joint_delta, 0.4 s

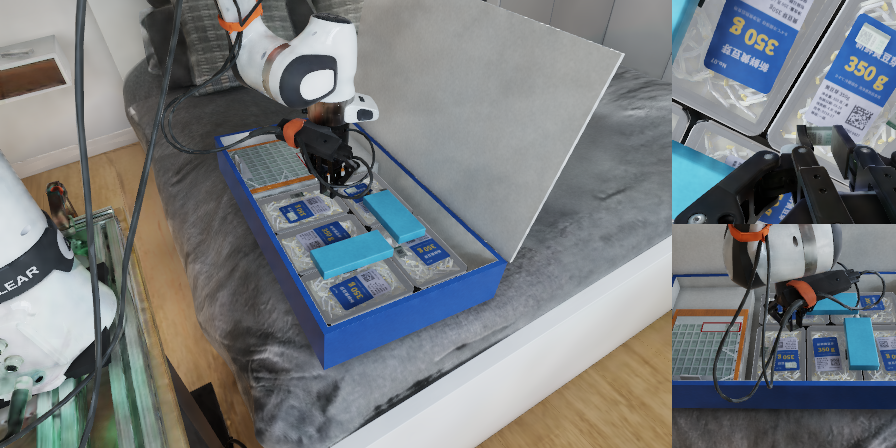R joints 28 47 1 -118 10 160 -12, 452 266 131, -13 4 -99, -51 85 10, 22. Camera 216 -453 682, 24 72 -65, 91 -40 -11

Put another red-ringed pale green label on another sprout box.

R476490483437589555614489
